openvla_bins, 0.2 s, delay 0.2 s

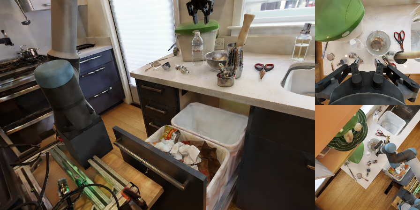R 218 -423 845, 25 72 65, 72 31 -62, 50. Camera 369, -13 -85 -51

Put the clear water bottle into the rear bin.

126 125 136 128 127 127 151
